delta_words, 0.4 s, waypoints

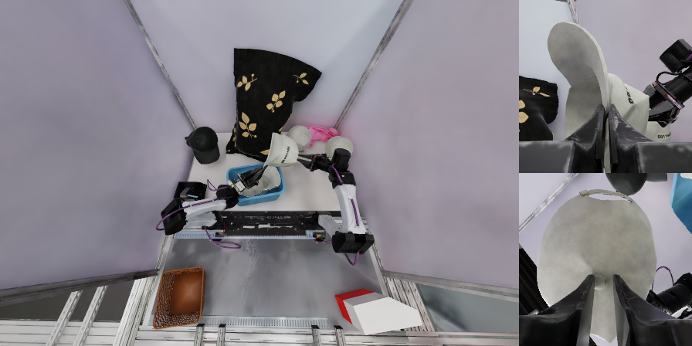R 189 613 432, -71 30 63, -22 76 -61, 19. L 4 543 335, 67 -69 29, 61 29 -74, 3. Camera 955, -2 87 49, 100 3 0

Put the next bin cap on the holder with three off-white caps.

R left 1 near 1 tipaway 1 close 19 L right 0 open 29
